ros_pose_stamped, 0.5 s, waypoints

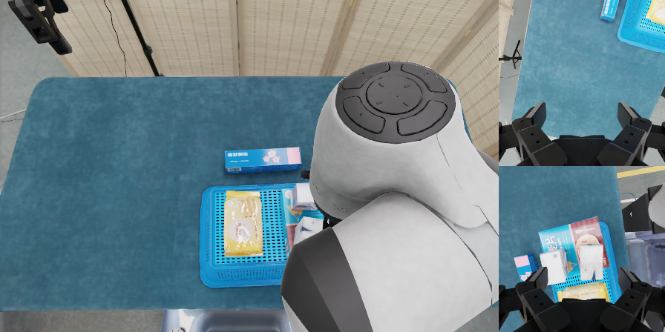R 323 -164 346, 1 -14 -99, -98 19 -4, 85. L 599 266 470, 0 0 -100, -96 -27 0, 85. Camera 209 -27 830, 38 0 -92, -1 -100 0
right_pose: {position: {x: 0.3229, y: -0.1637, z: 0.3461}, orientation: {x: 0.634, y: -0.770, z: 0.057, w: 0.041}}
right_gripper: {position: 0.0848}
left_pose: {position: {x: 0.5987, y: 0.2662, z: 0.4705}, orientation: {x: 0.797, y: -0.605, z: 0.002, w: 0.001}}
left_gripper: {position: 0.0846}

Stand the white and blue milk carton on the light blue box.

right_pose: {position: {x: 0.3121, y: -0.2306, z: 0.3826}, orientation: {x: 0.644, y: -0.763, z: 0.034, w: 0.044}}
right_gripper: {position: 0.0849}
left_pose: {position: {x: 0.5987, y: 0.2661, z: 0.4704}, orientation: {x: 0.796, y: -0.605, z: 0.002, w: 0.001}}
left_gripper: {position: 0.0848}
